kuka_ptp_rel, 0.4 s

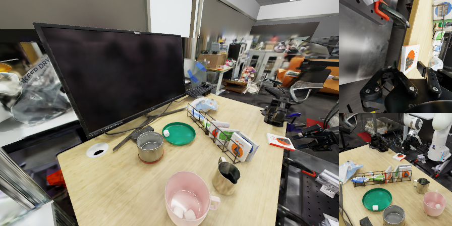R joints -71 16 -10 -160 78 126 -87, 183 -237 29, 73 24 -64, 61 20 77, 57. Camera 356 515 444, 58 -63 -51, -73 -68 1

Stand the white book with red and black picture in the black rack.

PTP_REL {A1 1.54, A2 3.69, A3 3.39, A4 1.04, A5 8.30, A6 1.13, A7 -2.86}
GRIP(56.1)
